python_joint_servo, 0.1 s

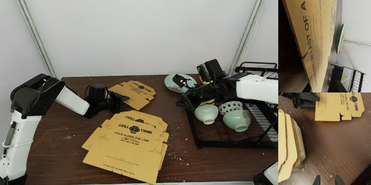R joints 27 84 58 -24 -19 -14, 324 -176 160, 41 56 -73, 76 -65 -8, 23. L joints -29 131 68 41 24 -85, 462 62 45, 54 -76 -36, 28 -24 93, 33. Camera -191 -15 654, 76 1 -65, 0 -100 -2
right.servo_j([0.468, 1.461, 1.013, -0.418, -0.327, -0.238])
right.gripper.move(0.023)
left.servo_j([-0.514, 2.287, 1.182, 0.707, 0.416, -1.488])
left.gripper.move(0.033)

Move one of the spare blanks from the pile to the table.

left.servo_j([-0.529, 2.244, 1.372, 0.169, 0.368, -1.454])
left.gripper.move(0.040)
